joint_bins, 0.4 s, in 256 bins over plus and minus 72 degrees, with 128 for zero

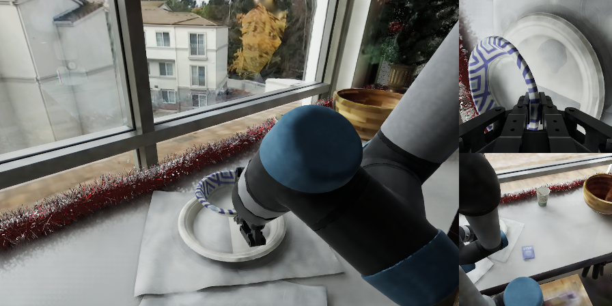R joints -164 -74 146 -193 -117 -231, 410 140 78, 55 -31 -77, -66 40 -64, 10. Camera 157 420 390, 64 -63 -45, -69 -72 3

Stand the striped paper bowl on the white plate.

128 128 128 128 128 128 31
